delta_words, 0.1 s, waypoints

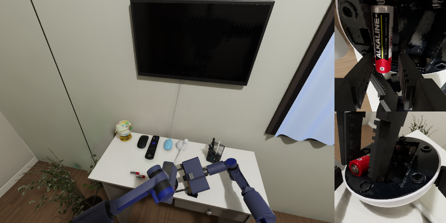R 44 738 420, -93 35 -14, -29 -45 85, 80. L 33 736 394, 25 92 31, 20 -36 91, 21. Base. Camera 783, 0 60 80, 100 -1 0

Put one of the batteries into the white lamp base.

R tipaway 0 close 14 L right 0 tipright 1 close 1 B500500500
